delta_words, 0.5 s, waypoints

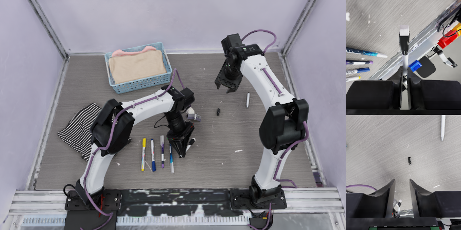R 189 776 559, 3 93 36, 89 14 -43, 34. L 21 858 318, 36 76 -54, 75 -58 -31, 8. Camera 949, -2 87 49, 100 2 0

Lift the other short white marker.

R right 59 down 24 away 45 tipnear 2 ccw 5 tipright 4 open 1 L left 3 away 1 tipaway 8 ccw 6 tipleft 11 close 8
